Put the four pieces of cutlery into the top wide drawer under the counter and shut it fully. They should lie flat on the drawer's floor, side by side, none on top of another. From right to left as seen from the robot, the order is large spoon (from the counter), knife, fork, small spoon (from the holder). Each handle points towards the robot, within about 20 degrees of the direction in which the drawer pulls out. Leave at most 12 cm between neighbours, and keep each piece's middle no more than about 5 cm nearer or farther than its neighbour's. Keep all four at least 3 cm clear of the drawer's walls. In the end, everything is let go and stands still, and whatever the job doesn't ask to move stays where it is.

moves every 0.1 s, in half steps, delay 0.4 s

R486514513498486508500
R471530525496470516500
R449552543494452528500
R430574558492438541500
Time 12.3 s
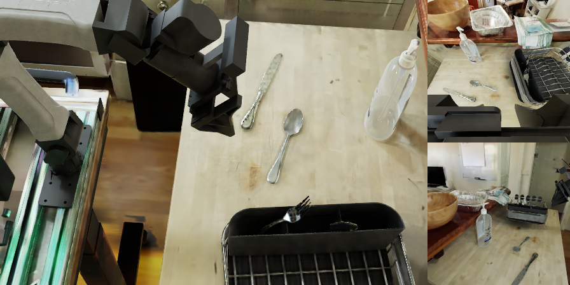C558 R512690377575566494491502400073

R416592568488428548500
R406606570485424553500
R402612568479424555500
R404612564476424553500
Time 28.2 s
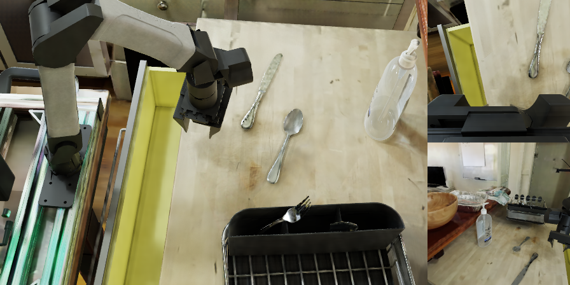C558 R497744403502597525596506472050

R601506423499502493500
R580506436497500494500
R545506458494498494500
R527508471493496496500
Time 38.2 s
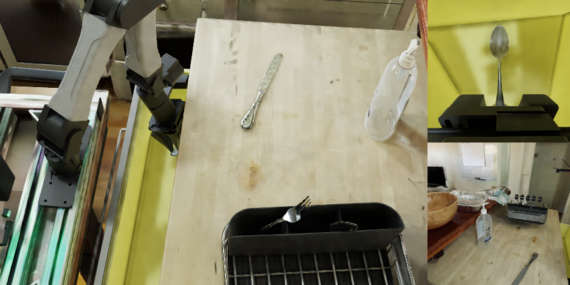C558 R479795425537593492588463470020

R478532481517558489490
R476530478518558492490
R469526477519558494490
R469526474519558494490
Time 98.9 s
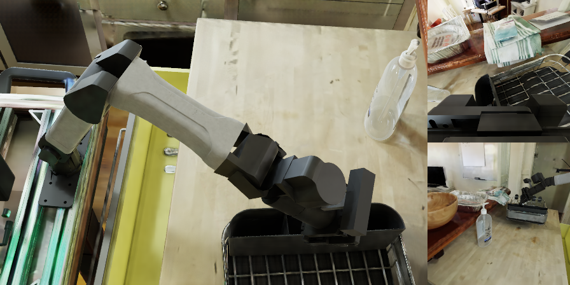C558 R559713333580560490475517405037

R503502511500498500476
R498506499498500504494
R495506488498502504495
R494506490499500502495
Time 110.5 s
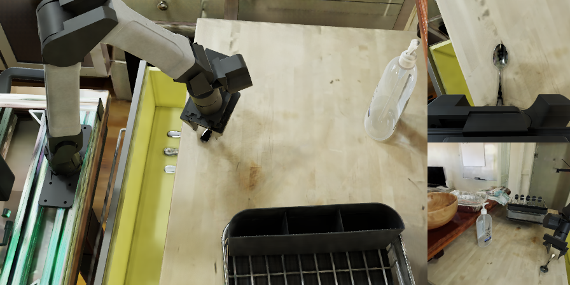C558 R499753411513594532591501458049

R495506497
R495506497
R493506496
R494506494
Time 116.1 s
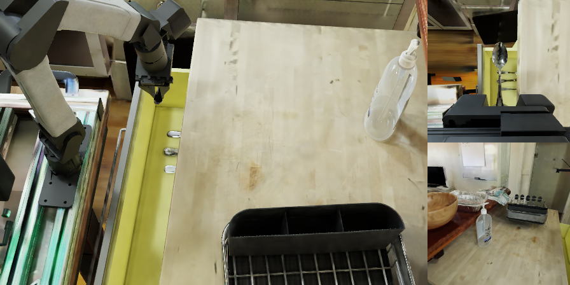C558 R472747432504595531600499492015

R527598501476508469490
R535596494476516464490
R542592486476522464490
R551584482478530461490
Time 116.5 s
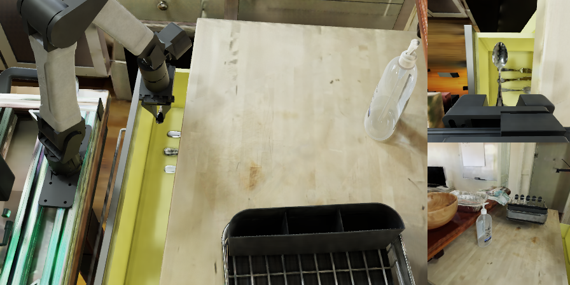C558 R470764431503597523600499492015

R557578487483534457490
R549568485485540456490
R536562479487546457490
R524548472490550460490
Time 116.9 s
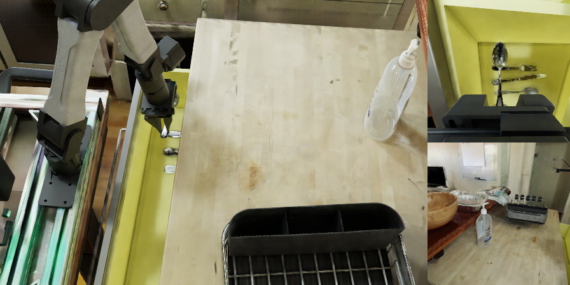C558 R473782430515599508598486489015

R519536469491552461490
R513524468494554465490
R511518467496554466490
R505514473497556469490
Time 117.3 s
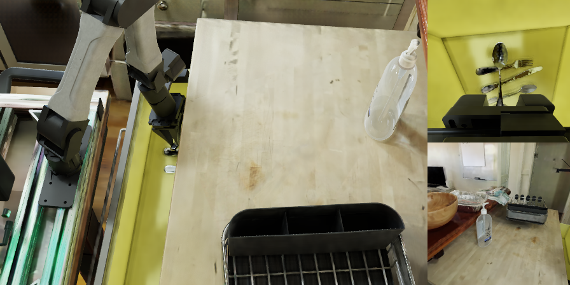C558 R478794429532595496591468474015

R499512477497556471490
R487512486502558480490
R475514491505558487490
R463520496510558494490
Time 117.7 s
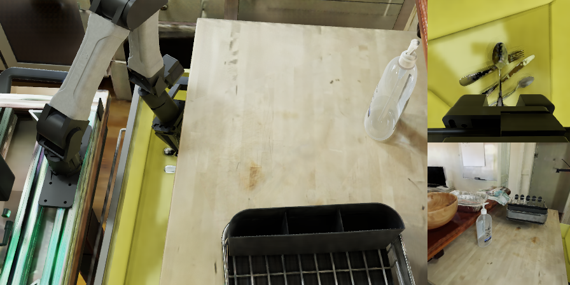C558 R481799427544589486576455453015

R456524501513556498490
R454526505515554501490
R454526514519552503490
R458524523522550505490
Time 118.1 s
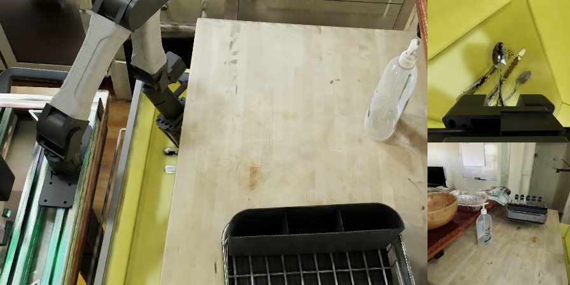C558 R482801431548585480555453432015

R459522530526550507490
R462520536527550508490
R465518540527548508490
R467516544528548506490
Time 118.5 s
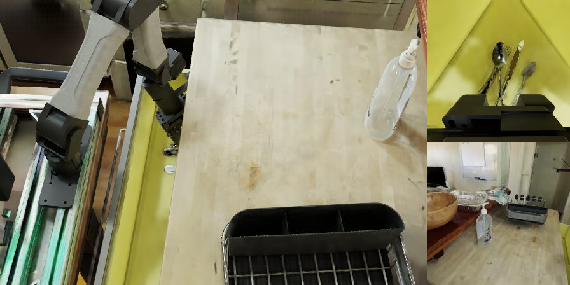C558 R479803437545587479535461415015

R472514548528546506490
R480514541526538503490
R489514537524530502490
R500518521517520498490
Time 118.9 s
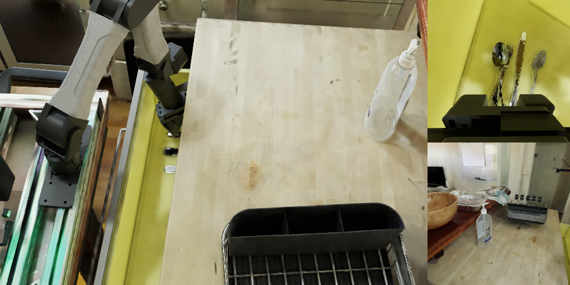C558 R476804446540590485514478403015

R508520511513512493490
R510524499507506492490
R509528487503504495490
R504524480
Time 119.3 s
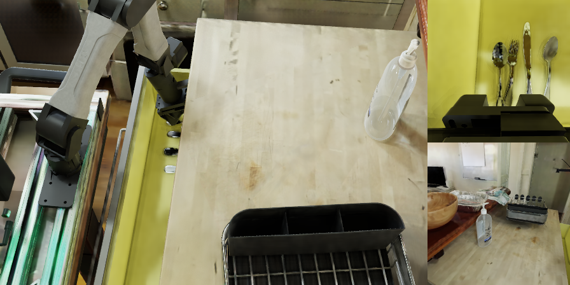C558 R476804455538592493496494400015

R497520476
R496516473494502499490
R496516470491502500490
R494516469491502500490
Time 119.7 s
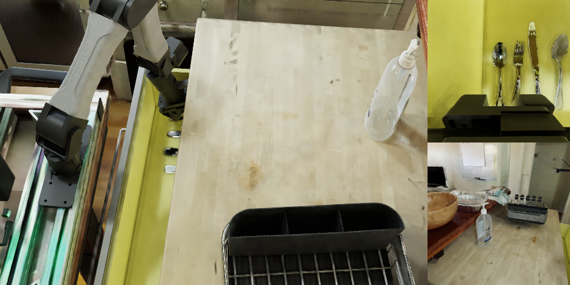C558 R477806459541591498494501400015

R493516467490502501490
R494514469491502500490
R495510475493502501490
R499504486
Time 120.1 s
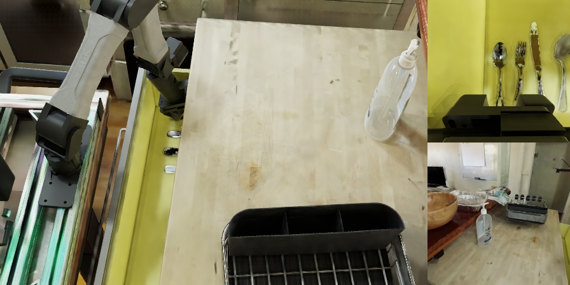C558 R478806459542591500494503400015

R502500496
hold
hold
hold
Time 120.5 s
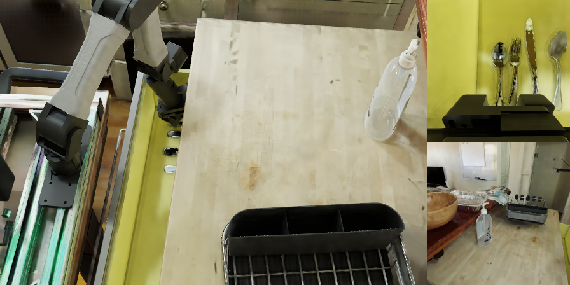C558 R477808456541591496493499400015

R499500506
R501502510
R501502510
R501502510
R499502506500500500517
R497502505500500500517
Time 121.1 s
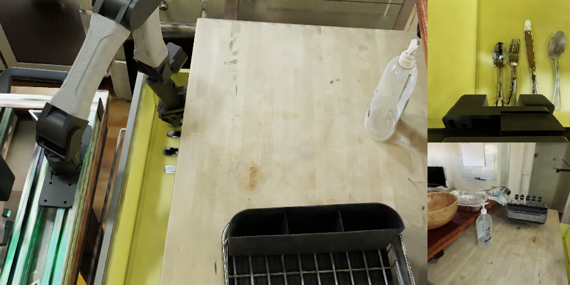C558 R477808455541591496493499400015

R497502505500500500516
R498500504
hold
hold
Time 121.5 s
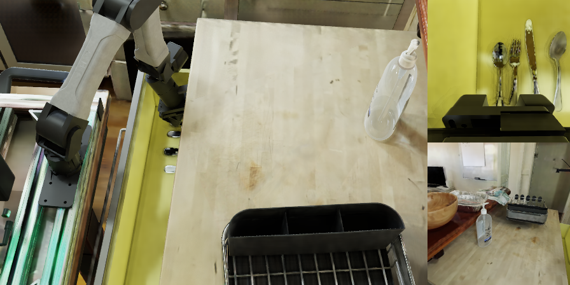C558 R477808456541591495492498400024

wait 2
R489492499500500504500
R478482499499500511500
R471476503502500513500
R469470511504498514500
R477468517508498511500
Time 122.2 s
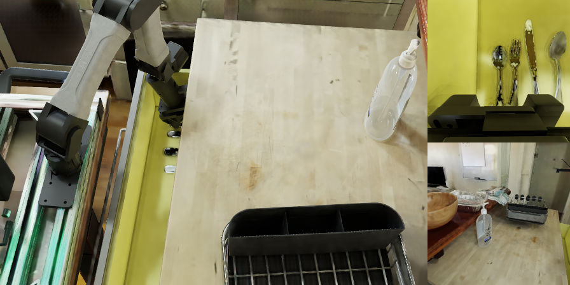C558 R478808456541591495492498400032

R488472523508498507500
R494476520509498505500
R495480518508498502500
R497480519508498502500
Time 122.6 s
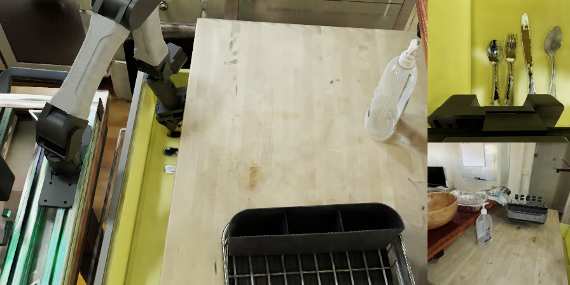C558 R475808454537592492491495401032

R497480519508498502500
R499480518506498501500
R500486513
R497494505
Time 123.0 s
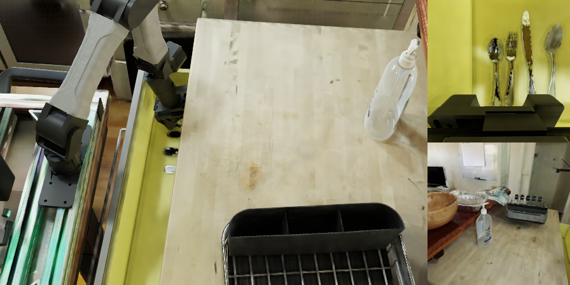C558 R473807454535593493491495400032

R497502496
R497504494
R498504495
R498504495
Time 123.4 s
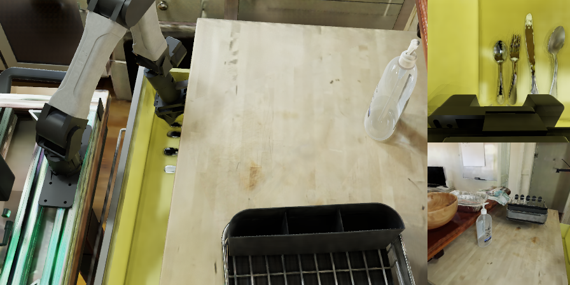C558 R474804457535594496492499400032

R500504496
R500502496
R500502496
R499502497
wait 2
R497502471490494501500
R494502447479486505500
R493500417468480505500
R494498401462476507500
R508492397458474502500
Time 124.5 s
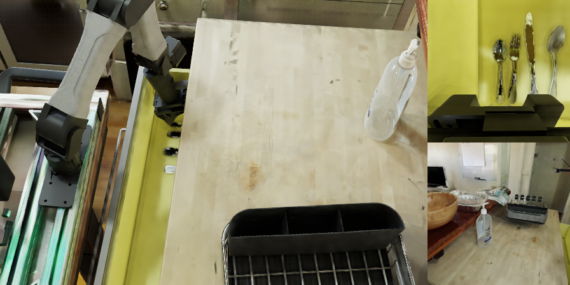C558 R473804457535594496492498400032

R518488403456470497500
R526486414456464492500
R529486418456460492500
R529486420456458492500
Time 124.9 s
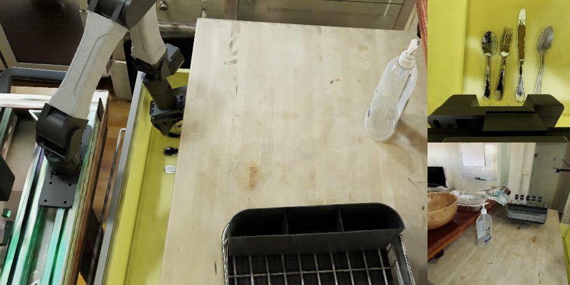C558 R470805446531594486502484401032

R531488421455458494500
R531486426459454496500
R531486430463452501500
R528484440468450505500
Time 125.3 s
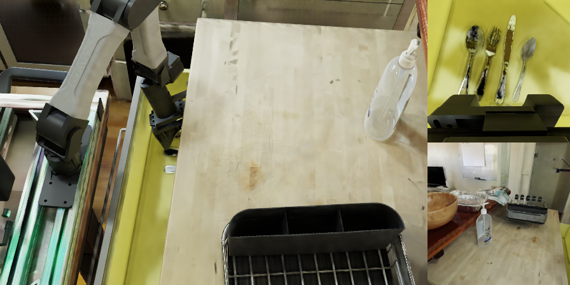C558 R471804435534590474515468407032

R530484457471448507500
R534482484478446511500
R536482501482446513500
R535480515488446514500
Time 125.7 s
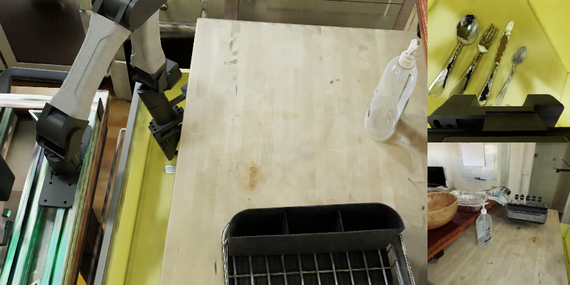C558 R474801425541585466533451419032

R532478524491446516500
R527476530495446518500
R521478536498446521500
R512476536501446523500
